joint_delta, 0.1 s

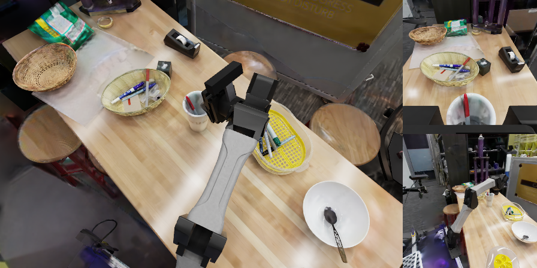R joints 6 129 141 -62 -58 -44, 498 180 171, 26 88 -40, 96 -28 -1, 26. Camera 157 0 786, 37 22 -90, 51 -86 0

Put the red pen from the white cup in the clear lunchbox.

R529487451590531554499
